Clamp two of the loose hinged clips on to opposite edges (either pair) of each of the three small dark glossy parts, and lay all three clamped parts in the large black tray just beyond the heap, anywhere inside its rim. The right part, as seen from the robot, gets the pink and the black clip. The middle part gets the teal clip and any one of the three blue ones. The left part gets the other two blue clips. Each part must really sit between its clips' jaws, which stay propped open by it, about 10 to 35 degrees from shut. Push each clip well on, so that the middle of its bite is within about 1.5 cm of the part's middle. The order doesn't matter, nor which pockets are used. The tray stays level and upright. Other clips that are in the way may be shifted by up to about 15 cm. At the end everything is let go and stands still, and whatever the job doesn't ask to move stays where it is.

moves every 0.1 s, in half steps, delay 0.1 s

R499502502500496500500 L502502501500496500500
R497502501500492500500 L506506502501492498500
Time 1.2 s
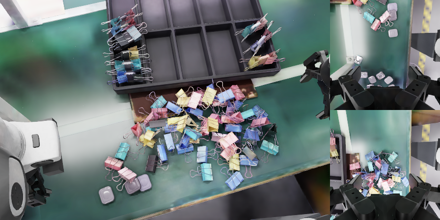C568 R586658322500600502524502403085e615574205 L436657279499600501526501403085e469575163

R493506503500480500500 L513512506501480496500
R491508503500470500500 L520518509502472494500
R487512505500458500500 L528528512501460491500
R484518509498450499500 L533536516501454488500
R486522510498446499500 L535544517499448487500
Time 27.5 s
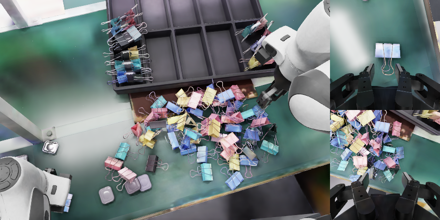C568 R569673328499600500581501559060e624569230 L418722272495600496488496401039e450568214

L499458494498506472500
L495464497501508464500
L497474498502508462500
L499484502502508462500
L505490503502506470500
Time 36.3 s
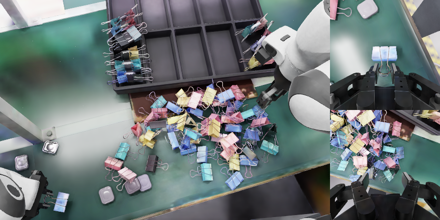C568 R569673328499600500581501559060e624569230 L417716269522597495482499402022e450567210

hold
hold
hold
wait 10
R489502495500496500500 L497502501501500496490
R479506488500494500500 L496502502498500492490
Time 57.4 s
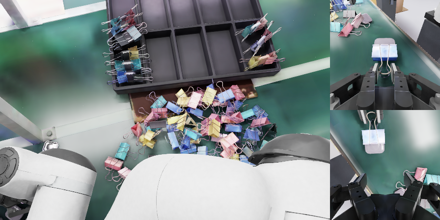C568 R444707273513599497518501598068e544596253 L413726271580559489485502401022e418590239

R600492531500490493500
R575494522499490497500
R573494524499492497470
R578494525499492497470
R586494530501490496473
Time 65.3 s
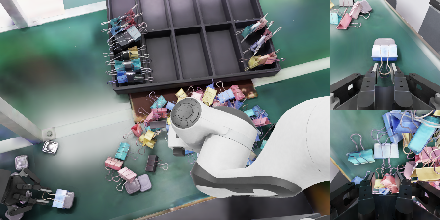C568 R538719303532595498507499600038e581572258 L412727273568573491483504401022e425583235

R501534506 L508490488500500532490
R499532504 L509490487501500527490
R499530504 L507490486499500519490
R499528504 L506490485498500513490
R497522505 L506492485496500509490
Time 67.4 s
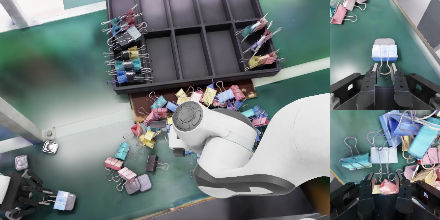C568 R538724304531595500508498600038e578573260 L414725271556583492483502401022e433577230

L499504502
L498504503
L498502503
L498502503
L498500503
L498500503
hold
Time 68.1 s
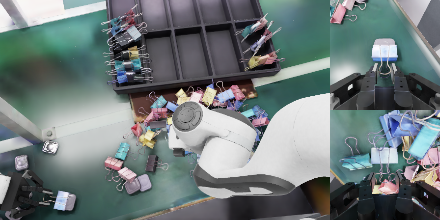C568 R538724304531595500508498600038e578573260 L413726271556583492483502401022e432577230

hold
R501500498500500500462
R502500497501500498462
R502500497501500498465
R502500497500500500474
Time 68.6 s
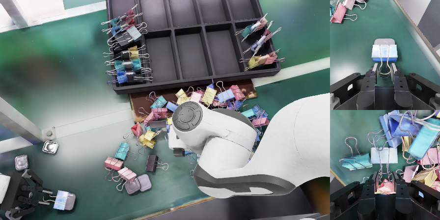C568 R538723304531595500507498600023e579573260 L413726271556583492483502401022e432577230

R501500498500502500478
R501500498500502500478
R501500498500502500478
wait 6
R501492498
R501482498
R500460500
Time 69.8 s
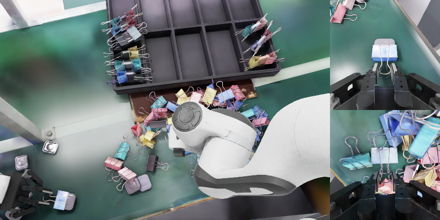C568 R538723304532595500508498600023e580573259 L413726271556583492483502401022e432577230

R498440499
R498424499
R497416498
R496428495
R496444495
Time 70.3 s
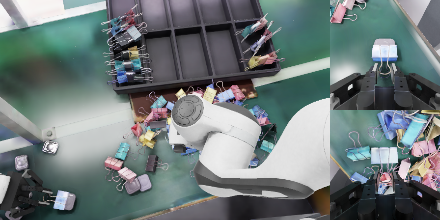C568 R538711305532595501509496600023e586570255 L413726271556583492483502401022e432577230

R497468493496496502490
R497486493494496501490
R497498493494496501490
R497504493493496503490
R497504493493496503490
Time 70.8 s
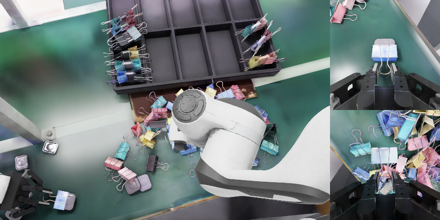C568 R538707305532595501510495599023e590568252 L413726271556583492483502401022e432577230

R496504495493496503490
R497502498496496502490
hold
hold
hold
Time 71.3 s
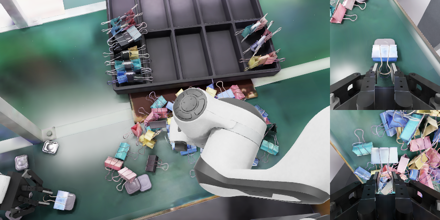C568 R538707304532595500508498600023e590568252 L413726271556582492483502401022e432577230

hold
hold
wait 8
R495492497501500503490
R489482495501500506490
R471468485502502511490
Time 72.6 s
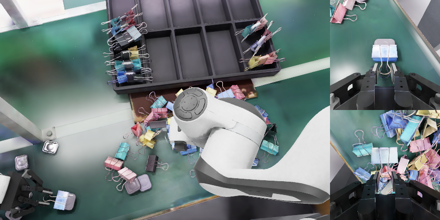C568 R537707304530595500508498600023e591568251 L413726271556582492483502401022e432577230

R455456476503502517490
R436454466502502521490
R425458458503502524490
R430466457502502521490
R427480454502502521490
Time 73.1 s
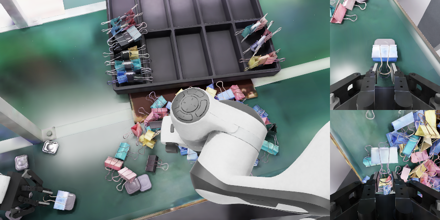C568 R526700300518598501509498600023e594567248 L413726271556582492483502401022e432577230

R424490452502504521490
R422496451502506521490
R419500449502506521490
R417502447502508521490
R416506449504508519490
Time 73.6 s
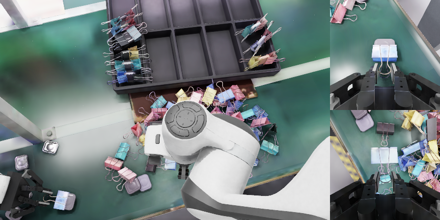C568 R511698292503600502509498600023e593567246 L413726271556582492483502401022e432577230

R413508450502508518490
R412508449501508520490
R409508452501508520490
R407506452501508520490
R402506452501508520490
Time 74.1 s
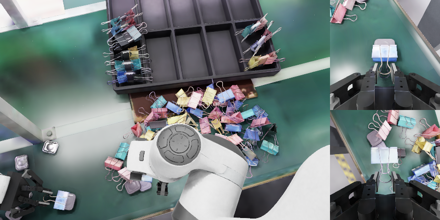C568 R496698283489599504511497599023e589568246 L413726271556582492483502401022e432577230

R401506453499508519490
R399508452498506520490
R399508452498506520490
R401508453498508520490
R399514452499508519490
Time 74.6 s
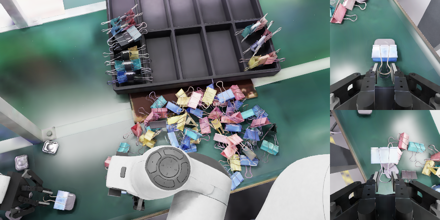C568 R479698275475597505513498599023e582570247 L413726271556582492483502401022e432577230

R399518452499508519490
R407522455500506517490
R414540460500504514490
R419558463499504512490
R435556474499504509490
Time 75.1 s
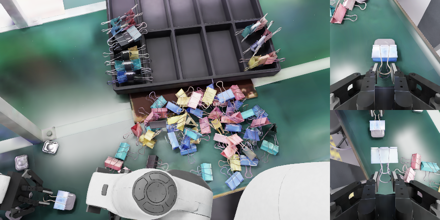C568 R464701267463593505515500599023e572574248 L413726271556582492483502401022e432577230

R446574482499504504490
R455586488
R463586494
R469584496
R475568497
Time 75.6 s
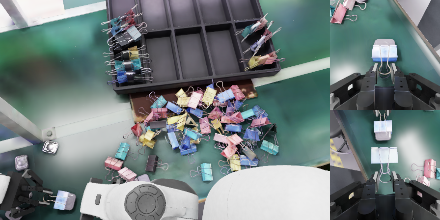C568 R459714264462592505516501599023e561580250 L413726271556582492483502401022e432577230

R480554498
R481536499
R482526497
R482526497
R482532497
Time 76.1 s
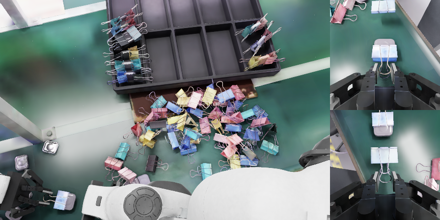C568 R458721264462592505516501599023e555585251 L413726271556582492483502401022e432577230

R480542498
R477548498
R473548501
R470552501
R470558501
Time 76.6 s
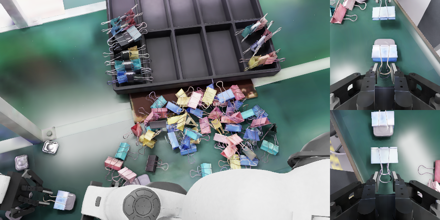C568 R456723264461592505516501599023e552587251 L413726271556582492483502401022e432577230

R470564501
R474566502
R478566500
R483566500
R488566499
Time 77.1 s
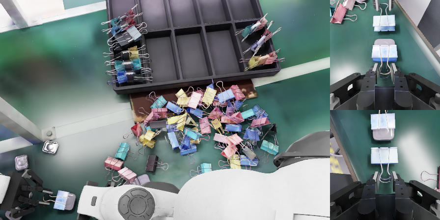C568 R452727265460591505516502599023e549590251 L413726271556582492483502401022e432577230

R491560499
R494560498
R497562498
R497562498
R497566498
R497572498
R497572498
R498572499
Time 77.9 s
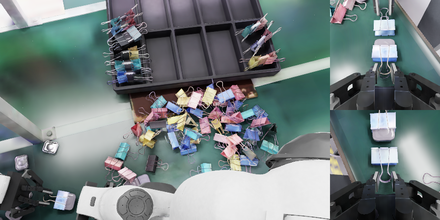C568 R452728265459591505516502599023e547592251 L413726271556582492483502401022e432577230

R498570499
R498570499
R498570499
R498570499
R498570499
R498570499
R498570499 L503500499498500499490
R498570499 L506502499498500496490
R498570499 L514506497497500493490
R498570499 L518510498496500488490
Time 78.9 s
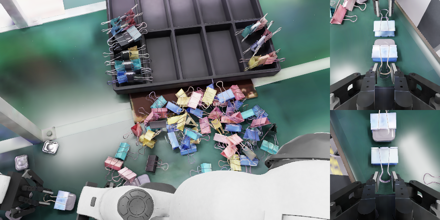C568 R452729265459591505516502599023e547592251 L414726271557582492483502401022e432577230

R498570499 L524514497496498488490
R498570499 L527520497498500489490
R498570499 L527522497497500493490
R498568499 L528522495
R498568499 L523518494
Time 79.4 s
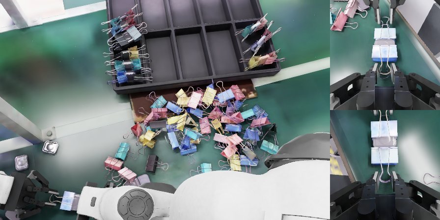C568 R452729265459591505516502599023e547592251 L419726271562578491484502401022e432578231

R498568499 L517516497
R498568499 L508514498
R498568499 L503514499
R500558500501502496490 L500514500
R500550500 L500514500
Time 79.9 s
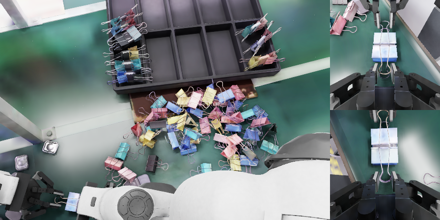C568 R452729265459591505516502599023e547592251 L422727270563577491484501401022e432578231

R503538499 L500508500
R506526499501500498490 L500504500
R511514498 L503490499
R514502497 L504480501
R516490499 L504472501
R514480497 L506464499
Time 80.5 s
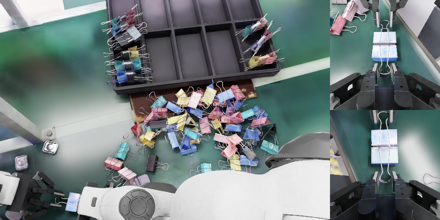C568 R452727265458591505515501599023e548592251 L422727270562578491484502401022e432578231

R514482497 L507468497
R517488497 L505474496
R517492497 L505480496
R515496496 L505484496
R515496496 L505484496
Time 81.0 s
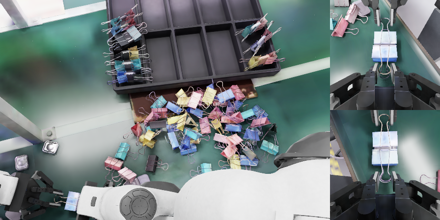C568 R452725265457590506515501599023e549590251 L422724271562578492485503401022e433576229

R515498496 L505486496
R515498496 L503486495
R515502493 L505490493
R513504495 L502494494
R512506496 L501496496
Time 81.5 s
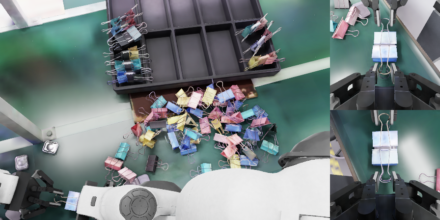C568 R452723265458591506516501599023e550589251 L423723270562578491483502401022e434576228

R508506498 L498498496
R507506500 L494500498
R504506501 L493502500
R504506501 L493502500
R503504502 L493502500
R503504502 L493502500
R503504502 L492502502
R503504502 L492502502502500501518
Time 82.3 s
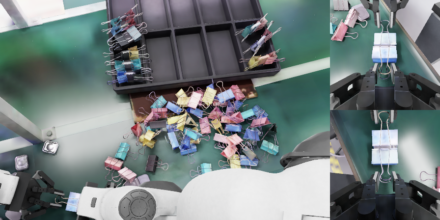C568 R453724264459591505516501599023e551588251 L423722270562578490484501401022e435575228

R503504502 L492502502502500501518
R503504502 L492502502502500501518
R496498502 L495504504502500501511
R484490499500500507490 L502504504
R481488499500500507490 L507506505
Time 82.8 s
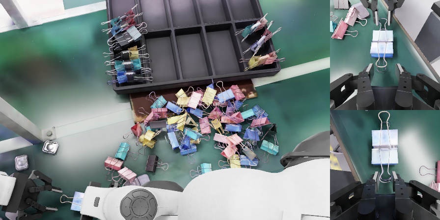C568 R456726265462592506516501599023e551588251 L422722269562578491484501401040e435575227

R481488499500500507490 L507506505
R481488499500498507490 L507506505
R484490499 L505506503
R488494499 L503506502
R491496499 L502506501
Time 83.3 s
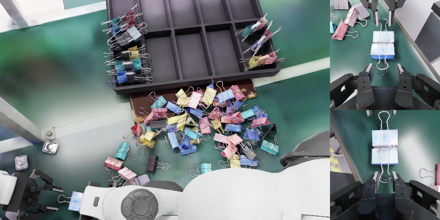C568 R454724265459591506516501599023e551588251 L422722270562578491483501401040e435575228

R494500498 L499506502
L499506502
L499506502
L488492504
L478478504
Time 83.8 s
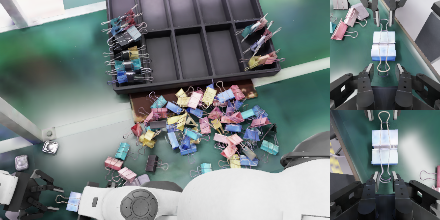C568 R453724264459591505516501599023e551588251 L423722270562578490483501401040e435575227

R501490503 L464450507
R501476503 L454426507
R501470503 L456416501
R503446502 L453390497
R506424502 L455372495
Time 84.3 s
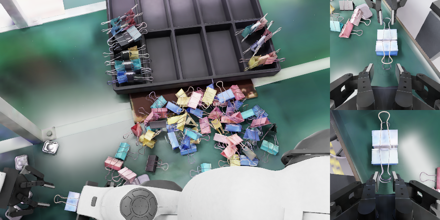C568 R452722264458590505516502599023e552587252 L416714273561579492483503401040e436574224

R512418501 L461378493
R516418501 L469390493
R522430503502502494490 L488426489493496500500
R530444506500504493490 L504456488489492502500
R540444516497510491490 L521476488482484505500
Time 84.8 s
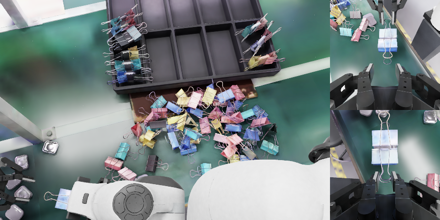C568 R450709265457590505517502599023e559582252 L410699274561579493485503401040e440571218

R548438526495514489490 L534486490478478507500
R560438544494520488490 L548488494474474509500
R569438555492524490490 L556490497474470513500
R566452548494520491490 L547490499480474515500
R573468553494518491490 L547490499481472516500
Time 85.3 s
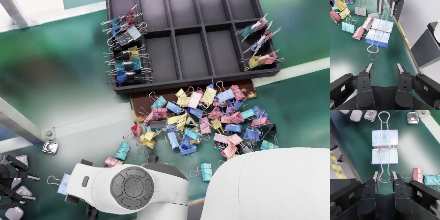C568 R455699274461592507528504596023e567577253 L415699275559580491500489401040e443570216

R576482555494516491490 L546490497481470516500
R578492559492516490490 L546490497483470515500
R579494565492518490490 L547492499483468515500
R579494565492518490490 L548492501483468515500
R578494564494518491490 L548492501484468516500
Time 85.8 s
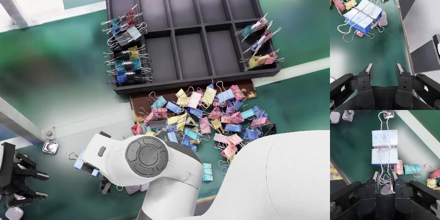C568 R465698289465593509540506591023e573574254 L421700276554584491518478404040e447568213

R578494564494518491490 L549492503485466514500
R578494564494518491490 L551492504485466514500
R577492565494518491490 L551492504485464514500
R577492565493518493490 L549492503485464514500
R577492565493518493490 L548494504486464513500
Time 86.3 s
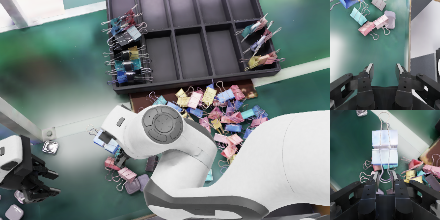C568 R475698304470595511552506585023e577573257 L428700278548587491538470412040e452567210

R575492564493518493490 L548494504488464514500
R575494564493518493490 L548494504488464514500
R573494563493518493490 L549494503488464514500
R572492562493518493490 L548492501488464514500
R568492564493518493490 L548492501489464512500
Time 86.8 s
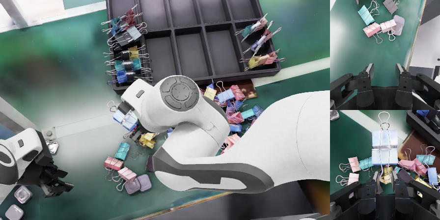C568 R486698319474596513563506578023e579573259 L435701280543590492557467425040e455566207

R565490564493518495490 L548494501489464512500
R559490565493518495490 L546494500491464513500
R559490565493518495490 L546496500491464513500
R558492567492518494490 L546494500491462513500
R555494568492518494490 L545494502491462513500
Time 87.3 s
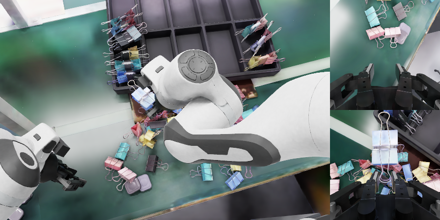C568 R498697334478596515572505569023e582573262 L442702282538592493573466441040e459566205

R554496569493520495490 L545494502491462513500
R553500571493520495490 L545496502491462513500
R551504570493520495490 L545496502491464513500
R550504571493520495490 L543496501492462512500
R549504573493520495490 L543496501494462513500
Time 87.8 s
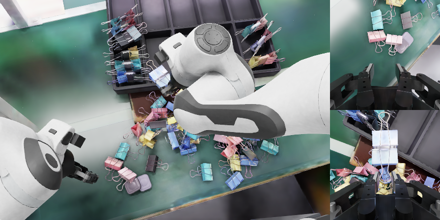C568 R509696349482597517580504560023e583574266 L450702284532595494586468460040e462566203

R548504572493522495490 L542496500494462513500
R546504573493522495490 L542496500494462513500
R548504575493524495490 L542496500494462513500
R546504573495524494490 L542496500494462513500
R546512573495524494490 L542496500494460513500
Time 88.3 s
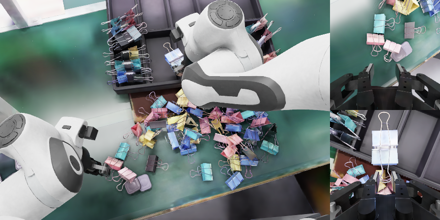C568 R519697365486597518587503549023e582576271 L457703286526596495594473481040e465566203

R545520575495526494490 L543498501495458514500
R539524563496524495490 L539498500496462512500
R535534558496522495490 L543498501495458514500
R532542552496522495490 L546498500495452514500
R522544539496520495490 L551498504496448517500
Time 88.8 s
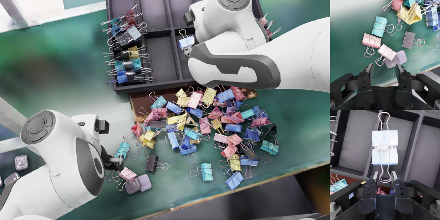C568 R527701377491598519593502537023e581580278 L465704288521598496598480505040e468567202

R512542528498516496490 L553498505496446517500
R503528517498512496490 L553500505497446518500
R497514508498508499490 L550500505496444519500
R497504505 L546500507496444519500
R496498502 L543500508496446519500
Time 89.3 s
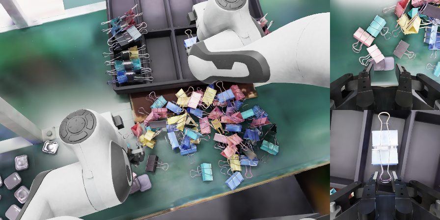C568 R529706381493598518595501532023e578583282 L477704290512599498592489538040e471567202

R497496501 L541500514499446519500
L539500517500444517500
L540502520500444517500
L541504521501444516500
L543506522503444514500
